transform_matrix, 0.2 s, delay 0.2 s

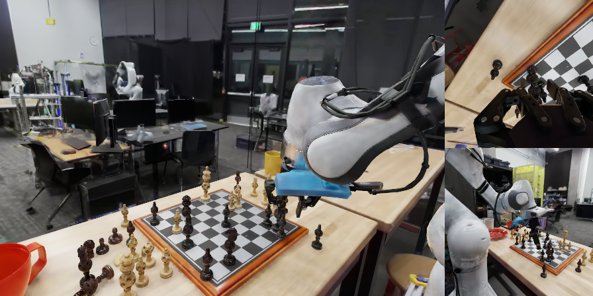R 336 -37 113, 19 -23 -95, 74 67 -1, 42. Camera 50 477 420, 70 -67 -25, -68 -73 4
matrix: -0.645 0.740 0.193 0.336 0.704 0.673 -0.227 -0.037 -0.297 -0.010 -0.955 0.113; gripper: 0.042

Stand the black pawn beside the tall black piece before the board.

matrix: -0.629 0.751 0.201 0.346 0.714 0.660 -0.235 -0.036 -0.309 -0.004 -0.951 0.114
